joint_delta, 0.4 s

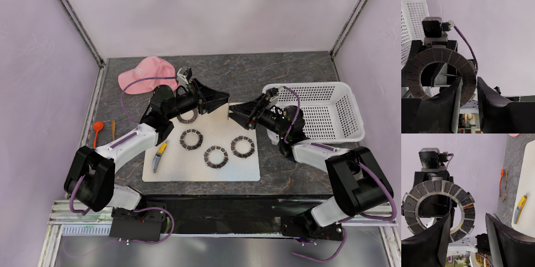R joints 25 92 38 55 -34 86, 318 -11 230, 49 87 3, 8 -1 -100, 47. L joints -25 81 47 37 35 -88, 318 21 306, 50 -86 4, -6 1 100, 19. Camera -133 5 945, 44 10 -89, 11 -99 -6

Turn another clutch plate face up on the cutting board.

R500509521495506488501 L500500500500500500481
